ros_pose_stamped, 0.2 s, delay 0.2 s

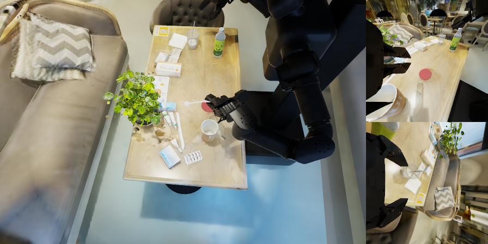R 376 -454 173, 75 30 -59, 38 -92 1, 108. L 320 216 186, 38 -62 -69, -41 55 -73, 17. Camera 403 828 1114, 4 -46 -89, -100 -7 -1
right_pose: {position: {x: 0.3756, y: -0.4536, z: 0.1735}, orientation: {x: -0.874, y: -0.176, z: -0.446, w: 0.084}}
right_gripper: {position: 0.1078}
left_pose: {position: {x: 0.3197, y: 0.2156, z: 0.1862}, orientation: {x: -0.274, y: 0.877, z: -0.384, w: 0.095}}
left_gripper: {position: 0.0171}

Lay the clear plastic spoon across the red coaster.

left_pose: {position: {x: 0.2940, y: 0.1967, z: 0.1292}, orientation: {x: -0.137, y: 0.900, z: -0.388, w: 0.147}}
left_gripper: {position: 0.0100}
